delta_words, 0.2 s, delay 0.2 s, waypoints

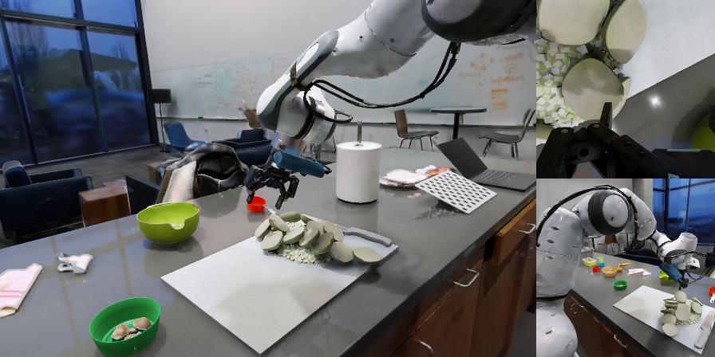R -27 303 842, -40 92 3, -85 -36 -38, 88. Camera 429, -1 26 97, 100 4 0

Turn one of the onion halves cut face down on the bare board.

R right 30 away 50 ccw 5 tipleft 2 open 1
